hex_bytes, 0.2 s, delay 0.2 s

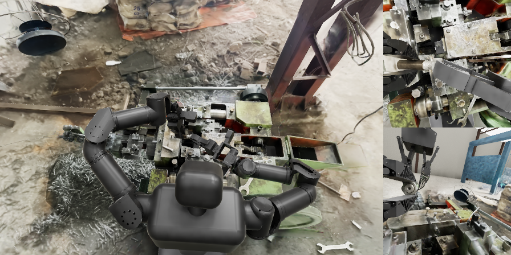R 22 1011 592, -78 21 59, 29 96 4, 26. L -40 1018 614, 25 97 -8, -29 0 -96, 21. Camera 1173, 1 84 55, 100 -1 0

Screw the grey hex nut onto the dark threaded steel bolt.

7FC7FD8037EC7FA80F7E17F480280E800800800FFF
